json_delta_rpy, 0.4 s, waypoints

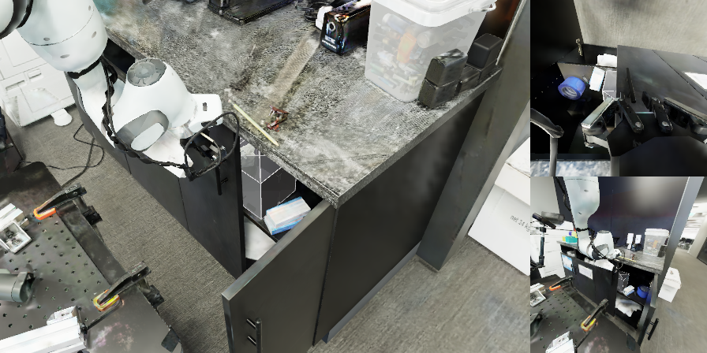R 656 101 248, 37 9 -92, -21 98 1, 44. Camera 261 -601 1028, 43 53 -73, 78 -62 0

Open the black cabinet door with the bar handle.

{"arm": {"position": {"x": 8.5, "y": 2.0, "z": -13.8}, "rotation": {"roll": -0.3, "pitch": -1.4, "yaw": 0.5}, "grip": 0.51}}
